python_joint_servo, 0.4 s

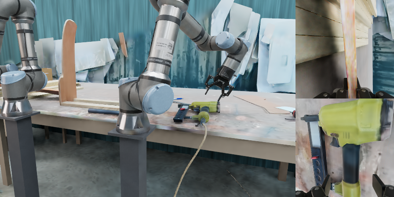R joints -123 -106 -104 -81 106 -43, 350 -655 111, -13 42 -90, 8 -90 -43, 71. L joints 7 -94 -155 -42 25 24, 344 627 88, 92 -3 -40, 40 -5 92, 14. Camera -825 -745 328, 91 35 -20, 36 -93 0
right.servo_j([-2.154, -1.847, -1.814, -1.420, 1.858, -0.754])
right.gripper.move(0.071)
left.servo_j([0.128, -1.645, -2.701, -0.729, 0.438, 0.421])
left.gripper.move(0.014)

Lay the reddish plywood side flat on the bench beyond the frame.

right.gripper.move(0.072)
left.servo_j([0.057, -1.333, -2.612, -0.964, 0.416, 0.231])
left.gripper.move(0.000)
